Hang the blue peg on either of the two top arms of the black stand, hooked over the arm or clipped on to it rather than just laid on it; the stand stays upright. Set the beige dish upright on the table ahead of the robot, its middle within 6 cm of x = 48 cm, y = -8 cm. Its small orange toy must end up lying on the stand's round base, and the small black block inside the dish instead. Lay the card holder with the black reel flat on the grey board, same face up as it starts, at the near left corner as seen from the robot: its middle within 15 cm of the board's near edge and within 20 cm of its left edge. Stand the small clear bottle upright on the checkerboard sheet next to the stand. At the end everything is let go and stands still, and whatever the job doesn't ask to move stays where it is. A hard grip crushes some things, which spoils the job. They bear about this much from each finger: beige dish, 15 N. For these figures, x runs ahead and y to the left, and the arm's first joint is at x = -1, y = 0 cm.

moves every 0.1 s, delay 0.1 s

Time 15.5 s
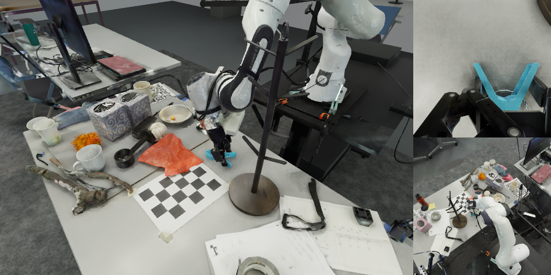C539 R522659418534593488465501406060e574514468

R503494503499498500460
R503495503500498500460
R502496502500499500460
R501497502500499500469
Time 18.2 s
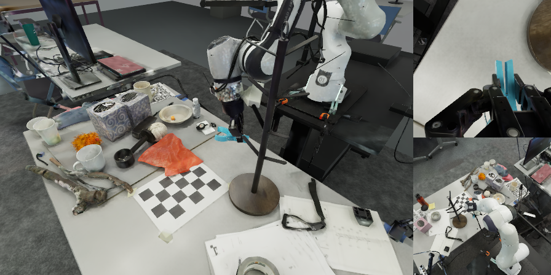C539 R537629421523597490474496404020e597487475

R558427512503493520490
R551427501503493521490
R546427491502493522490
R540428478502493524490
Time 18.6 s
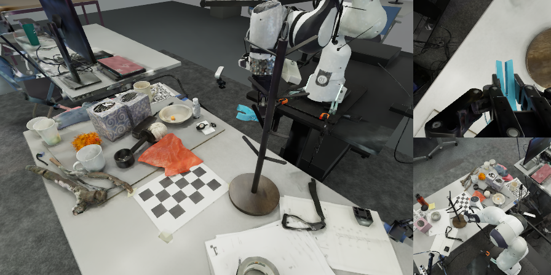C539 R551611421509599494482496402020e618474484

R536428468502493524490
R532429459501492525490
R529430454502492525490
R527430453503492524490
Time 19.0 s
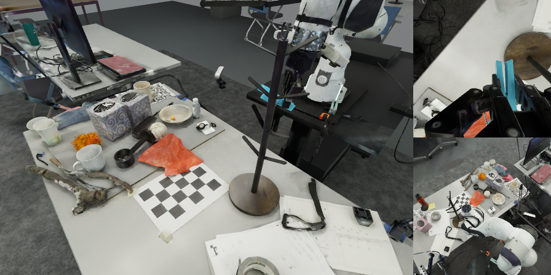C539 R565588409483598495494494400020e638469496

R525429451503492524490
R523428448503492524490
R521427446503493524490
R519433449503494521490
